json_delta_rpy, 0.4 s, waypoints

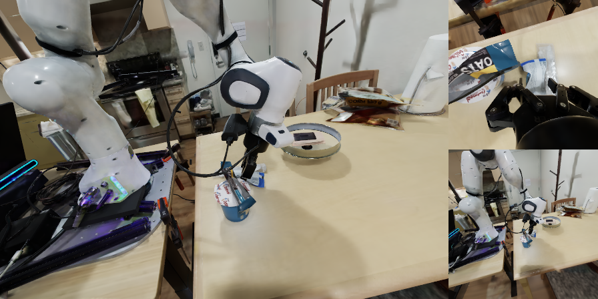R 387 -66 32, -38 12 -92, 33 95 -1, 68. Camera 313 -495 417, 5 84 -54, 97 -17 -17

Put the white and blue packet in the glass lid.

{"arm": {"position": {"x": 0.1, "y": -0.1, "z": -4.8}, "rotation": {"roll": 0.3, "pitch": -1.5, "yaw": -0.5}, "grip": 0.77}}
